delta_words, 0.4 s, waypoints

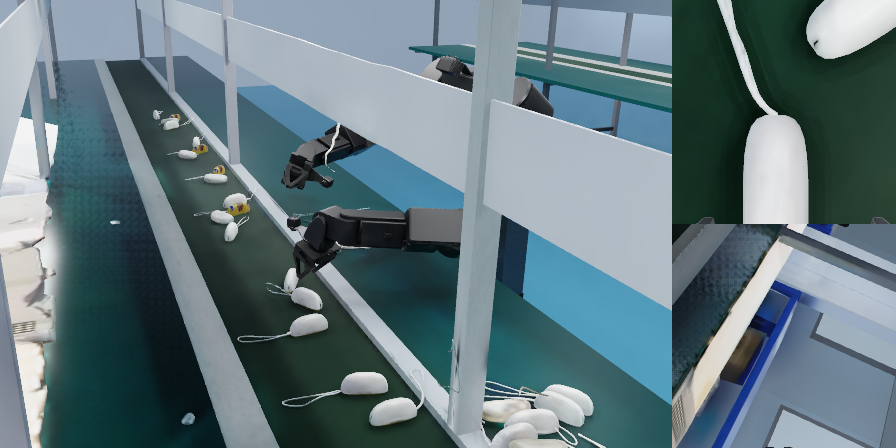R -129 574 1888, -23 21 -95, 31 -91 -28, 3. L -73 719 1624, -33 90 29, 65 0 76, 47. Camera 808, 0 34 94, 100 0 0

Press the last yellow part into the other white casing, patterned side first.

R right 0 tipaway 0 open 1 L up 6 away 1 tipleft 1 open 1
